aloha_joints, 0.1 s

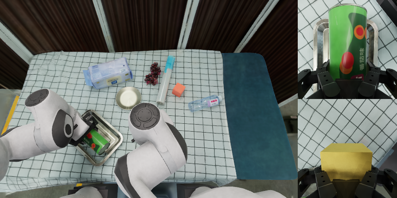R joints 21 -24 27 -165 18 142 44, 240 -5 150, 0 0 -100, -83 -56 0, 60. L joints -5 -16 11 -172 -10 147 98, 277 253 87, -12 -16 -98, -78 62 0, 64. Camera 116 -16 845, 41 1 -91, 0 -100 -1
[-0.093, -0.288, 0.197, -3.000, -0.172, 2.573, 1.709, 0.75, 0.370, -0.415, 0.479, -2.875, 0.309, 2.479, 0.763, 0.71]

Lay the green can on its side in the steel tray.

[-0.098, -0.228, 0.192, -2.963, -0.154, 2.606, 1.705, 0.28, 0.370, -0.415, 0.479, -2.875, 0.309, 2.479, 0.763, 0.24]
